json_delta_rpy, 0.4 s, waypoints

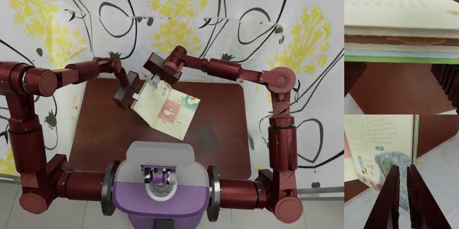R 539 84 243, 15 41 -90, 31 84 44, 6. L 434 190 172, -3 -5 -100, -93 36 1, 60. Camera -33 -27 1157, 38 1 -92, 5 -100 1

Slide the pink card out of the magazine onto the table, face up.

{"right": {"position": {"x": -0.5, "y": 0.2, "z": -0.2}, "rotation": {"roll": 0.1, "pitch": -0.3, "yaw": 0.0}, "grip": 0.00}, "left": {"position": {"x": -0.4, "y": -0.6, "z": 0.2}, "rotation": {"roll": -0.3, "pitch": -0.1, "yaw": -0.2}}}
